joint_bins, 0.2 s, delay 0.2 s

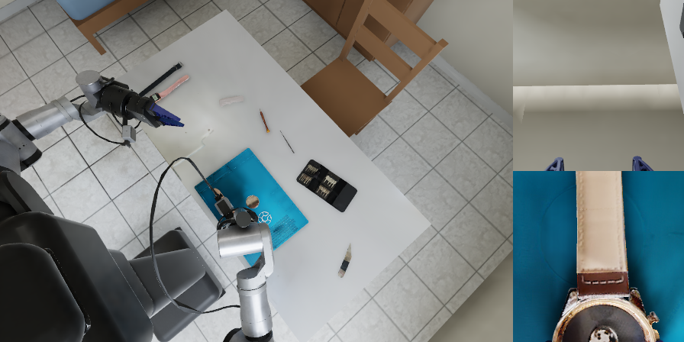R joints -45 -32 42 -105 -54 92 -118, 329 -46 18, 1 30 -95, 100 -3 0, 50. L joints 4 59 1 -82 159 69 -72, 372 281 210, 47 -88 0, -1 0 -100, 36. Camera 355 -120 892, 15 20 -97, 78 -62 -1

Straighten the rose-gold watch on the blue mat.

128 128 128 127 128 129 128 36 128 128 128 128 128 128 128 92
